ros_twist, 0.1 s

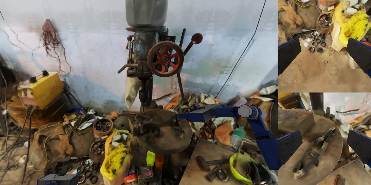R 734 -271 113, 71 43 -56, 52 -85 0, 86. L 561 390 -187, 73 1 -69, 1 -100 -1, 86. Base. Camera 110 0 583, 88 0 -47, 0 -100 0

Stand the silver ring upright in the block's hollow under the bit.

right_twist: {linear: {x: -0.073, y: 0.125, z: -0.028}, angular: {x: -0.10, y: 0.20, z: -0.10}}
right_gripper: {position: 0.086}
left_twist: {linear: {x: 0.000, y: 0.000, z: 0.000}, angular: {x: 0.00, y: 0.00, z: 0.00}}
left_gripper: {position: 0.086}
cmd_vel: {linear: {x: 0.000, y: 0.000}, angular: {z: 0.00}}
